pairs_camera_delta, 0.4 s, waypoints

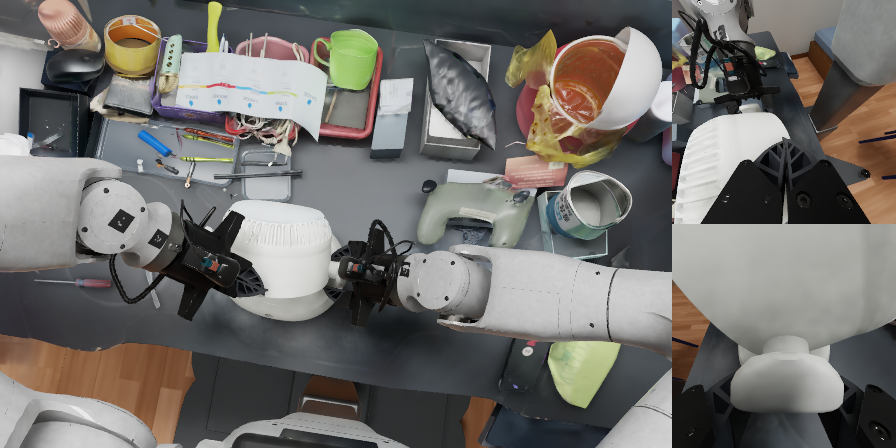R -3 82 966, -67 -1 75, 22 -96 18, 41. L -108 90 825, 60 41 69, -43 89 -15, 0. Camera 1038, 0 -18 -98

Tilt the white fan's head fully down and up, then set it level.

R: position x=+0 y=-1 z=+0 rotation rx=+0.0 ry=+0.0 rz=+0.1 grip=-41 | L: position x=-7 y=+11 z=+12 rotation rx=-0.3 ry=-1.0 rz=-0.1
